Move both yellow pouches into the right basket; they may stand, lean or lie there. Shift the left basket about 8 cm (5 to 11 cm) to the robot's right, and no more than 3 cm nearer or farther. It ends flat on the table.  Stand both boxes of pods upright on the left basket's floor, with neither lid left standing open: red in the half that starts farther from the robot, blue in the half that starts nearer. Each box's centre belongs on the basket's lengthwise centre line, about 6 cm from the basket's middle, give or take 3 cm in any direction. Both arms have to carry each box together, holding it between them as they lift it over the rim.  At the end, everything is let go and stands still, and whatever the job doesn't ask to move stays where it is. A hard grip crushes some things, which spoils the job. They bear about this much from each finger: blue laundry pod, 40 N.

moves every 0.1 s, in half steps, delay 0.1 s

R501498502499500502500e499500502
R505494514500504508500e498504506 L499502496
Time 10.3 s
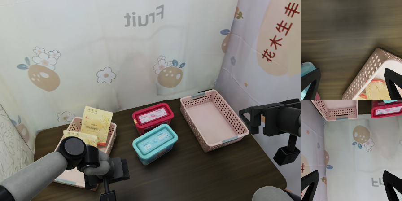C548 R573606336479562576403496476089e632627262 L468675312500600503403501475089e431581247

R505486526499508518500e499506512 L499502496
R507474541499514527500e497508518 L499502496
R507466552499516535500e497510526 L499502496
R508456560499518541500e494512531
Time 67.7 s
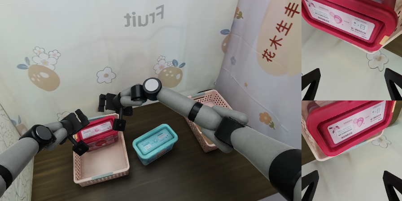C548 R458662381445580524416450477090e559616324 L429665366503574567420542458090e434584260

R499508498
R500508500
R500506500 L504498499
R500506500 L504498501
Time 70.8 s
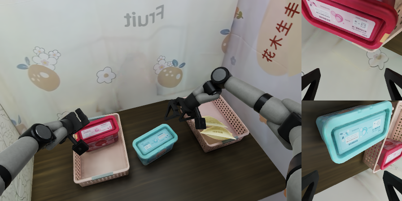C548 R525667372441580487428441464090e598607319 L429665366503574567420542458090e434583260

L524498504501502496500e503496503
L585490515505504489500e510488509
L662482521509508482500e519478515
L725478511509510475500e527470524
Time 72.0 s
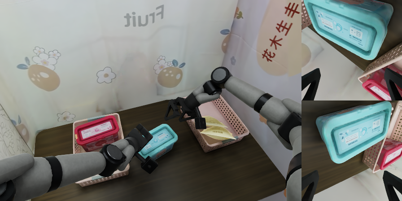C548 R525667372441580487428441464090e598607319 L491668348520576561433556452090e445571266

L496500501
L495500503
hold
hold
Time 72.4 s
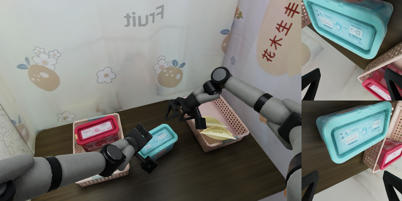C548 R525667372441580487428441464090e598608319 L490668348519576562433556452090e445572267

hold
R496522499 L503518503
R492544498 L509538506
R489558495 L515554504
R485568488 L520556501
R484554489 L521544506
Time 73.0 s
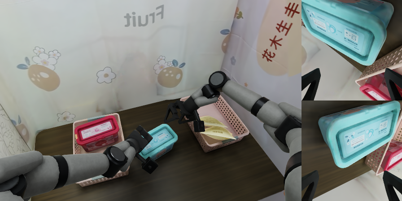C548 R524673372442580487428442464090e597611319 L491675350518576562433556451090e445576270

R483536493 L525534507
R483528495 L526530509
R483528495e491506502 L526530511
R481528493e489506501 L525526513
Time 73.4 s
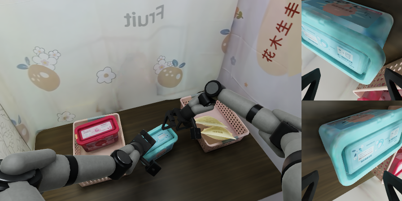C548 R521681370441580487428441464090e596616319 L494683351518577561433555450090e447582276

R484532489 L527526514
R485520494 L526518511
R484512491 L524506511
R481510487 L526500511
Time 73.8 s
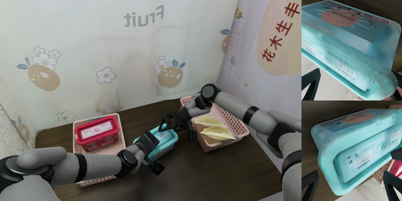C548 R519684368441580487428441464090e595617319 L498686353519577561433556451090e449586280

R477506485 L525500515
R484484489 L520478510
R486460490 L522452504
R486438492 L520428503
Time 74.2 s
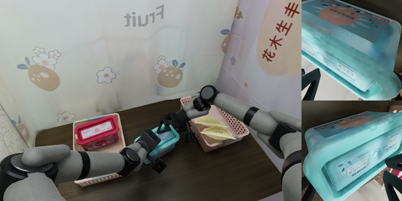C548 R518683367443581488426442465090e596614319 L498685354516578560433554449090e449584280

R485424496 L520416510505504497500
R486424492 L519416507505504497500
R487430488 L522420504503504497500
R483430487 L518420503503504497500
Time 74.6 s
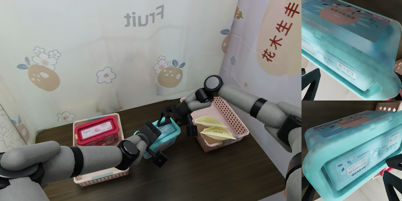C548 R518670368442581489426442465090e598608319 L498673355516578561433554449090e448576275

R478428488 L514418504503506497500
R458440480 L491430495503506497500
R439452473499498504500 L470442490501504496500
R447474475 L481466493
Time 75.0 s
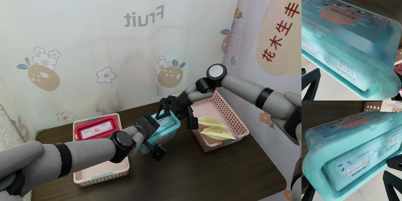C548 R515658367443581489426443465090e598600319 L495660354517578561433554449090e447569268

R469488483 L502482499
R484496491 L523490500502506499500
R486498492 L523492498502506499500
R486498490 L523492500503506497500
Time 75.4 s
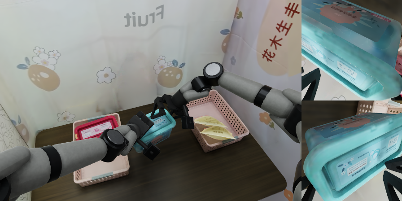C548 R511656365442581490426443464090e597598319 L491658354516578561434554448090e446567264

R484498489 L521492499
R484498489 L521492499
R484500489 L521492499
R458498480 L492492492501504496500
R429498472496500505500 L463492484499504496500
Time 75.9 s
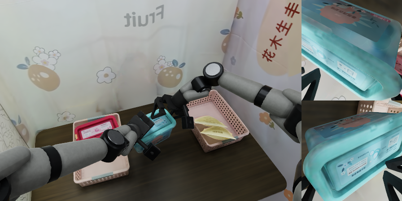C548 R511656366442581490426443465090e597598319 L491658353517578560434554448090e446567264

R434496470496498507500 L466492489
R428488468498496508500 L455488496
R425492469 L455488490502504499500
R434494468498496506500 L461490491
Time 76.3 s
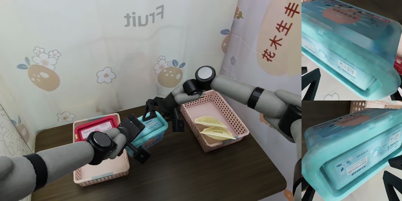C548 R500657363442581491426442466090e594599320 L481659349518579558434554447090e444566258

R431492465498496506500 L456488494
R425494469 L455488490501504498500
R435494466496498505500 L463492492
R431490465496498507500 L456490494
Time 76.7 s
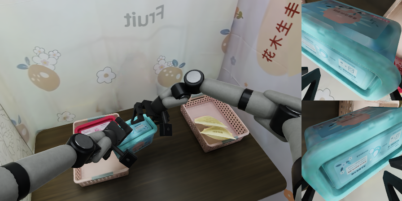C548 R492657359441580491426442466090e590600322 L472658346517580557435553446090e443565253

R428494468 L458490488
R435494466 L463492490
R433492463498498506500 L459492491501500498500
R428496468 L459492489
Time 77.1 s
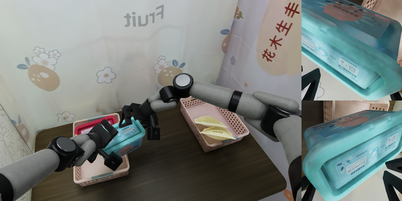C548 R482657356440579492426441467090e585602323 L462658344517580557435552445090e441565249

R437494464 L464492494
R434494461496496505500 L459492491501502498500
R430498467 L461494485499504496500
R439494467 L465494492
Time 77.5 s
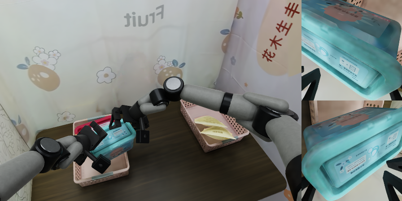C548 R472656354439579494426441467090e580603324 L452658341517581556435552445090e441565246

R441504465 L467506493
R439520471497500503500 L470520488499504496500
R444538468 L474540489
R463550469 L491552494
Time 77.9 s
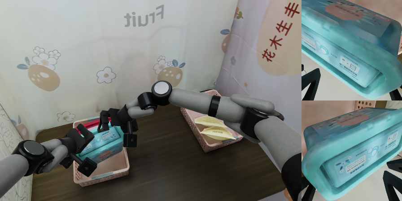C548 R462659350439579494427441466090e573607324 L441661339516581556435551444090e439567246

R480556482 L513560499
R483556485 L518562503
R484552483 L516560502
R484550483 L514556502
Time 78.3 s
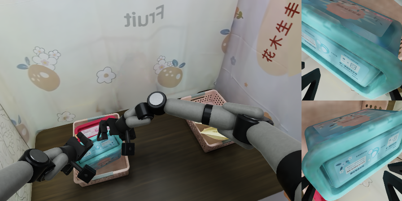C548 R461670350439579494427441466090e570612324 L440671338516581556435552444090e438571250

R484528483 L514534502
R484520483 L514526502
R483522485 L513526506
R483524485 L515528506
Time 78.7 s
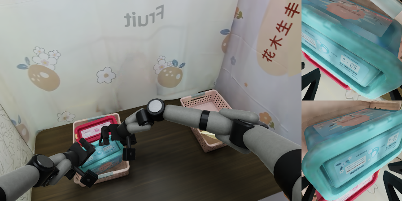C548 R461678350439579494427441467090e568616323 L440679338516581556435552444090e437576254

R484522481 L516526502
R484510483 L513512506
R489500487 L505504504e493512494
R494494492 L502498501e491510489
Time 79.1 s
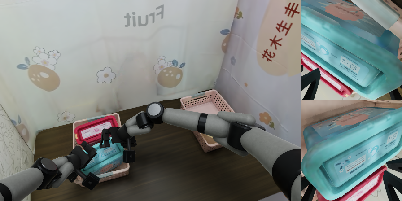C548 R461682350439579493427441467090e568618323 L441683338517582555435552444090e437578256

R498494493 L502500494
R502496494 L503504490
R505498497 L498502491
R505500497 L496502493
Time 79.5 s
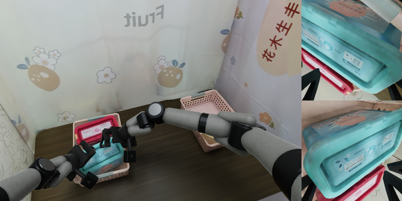C548 R462681349438578493428439467090e568618323 L440682338518581556435552445090e436579255

R503498497 L493500494
R504496499 L492498492
R502496499 L491498494
L493500496
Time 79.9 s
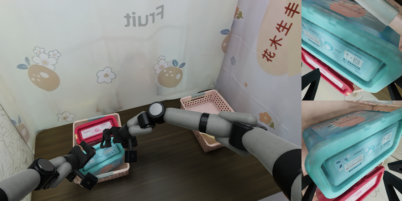C548 R462681349438578491428439467090e569618323 L440682337519581556435553445090e436579254

L495502496
L495502496
L495502496
L497500497
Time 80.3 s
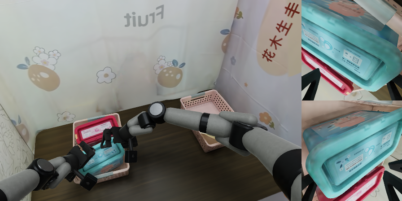C548 R462681349438578491428439467090e569618323 L440682337519581556435553445090e436579254

L498500499
hold
hold
R507492504 L495492496
R513484506 L488482492
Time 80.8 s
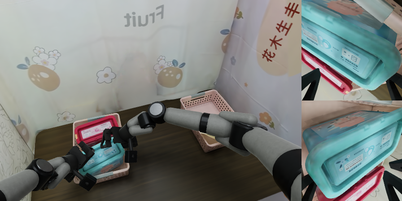C548 R462681348437577491428438467090e569617323 L440682337519581556435553445090e436578254

R518470511502502499500 L482468491499500502500
R519460513504502495500 L481458493499500504500
R509448511510500486500 L490448497492500514500
R500440508515500477500 L502444499485500523500
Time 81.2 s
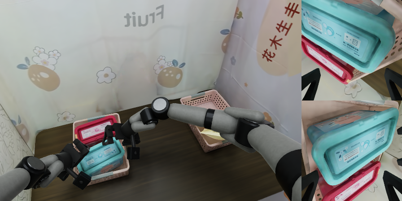C548 R466674350441580492426442467090e572612324 L435674335515583554433548444090e437574250

R495444503515500477500 L511442505488502522500
R492456498513500481500 L509450506491500516500
R497482497507500489500 L506478500495500509500
L507496496
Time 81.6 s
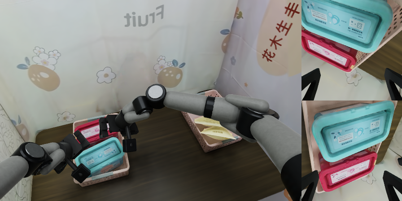C548 R465663351450587500420454461090e570604325 L436664337504587549427537442090e439568247

R502508501 L506504493
R502506501 L505506495
R502506501 L507504498
R502506501 L505504497
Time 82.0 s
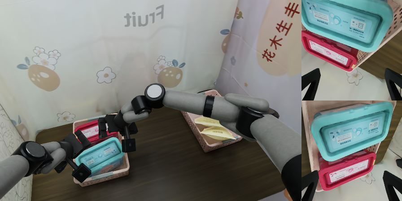C548 R465663350451587500420454461090e570604325 L436665336505587549427536442090e439567246

R501504502 L505502497
hold
hold
hold
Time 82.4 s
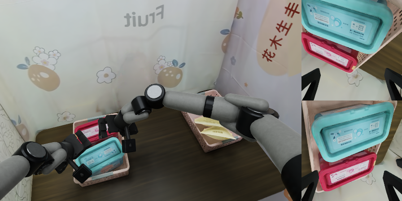C548 R465663350451587500420455461090e570604325 L437665336505587548427536442090e439567246

hold
hold
hold
hold
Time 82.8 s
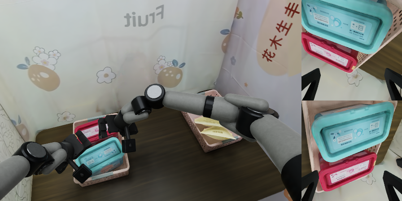C548 R465663350451587500420455461090e570604325 L437665336505587548427536442090e439567246

hold
hold
hold
hold
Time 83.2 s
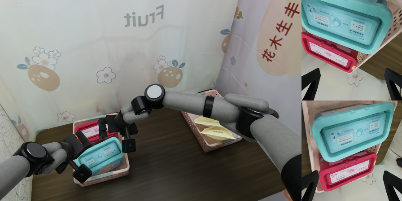C548 R465663350451587500420455461090e570604325 L437665336505587548427536442090e439567246

hold
hold
hold
hold
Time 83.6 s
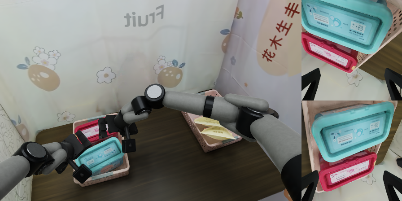C548 R465663350451587500420455461090e570604325 L437665336505587548427536442090e439567246

done
